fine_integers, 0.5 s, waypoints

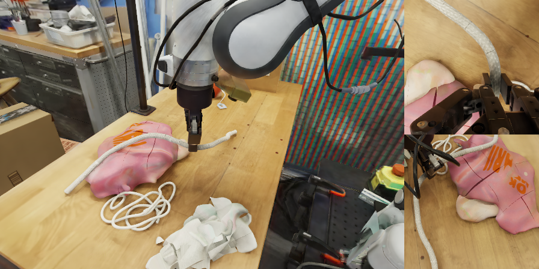R 517 162 113, 2 -2 -100, -55 83 -2, 14. Camera 291 539 447, 39 -72 -57, -87 -50 4
51708,16223,11261,-8987,29942,-332,1441

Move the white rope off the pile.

50799,16257,11543,-9295,30023,19,6
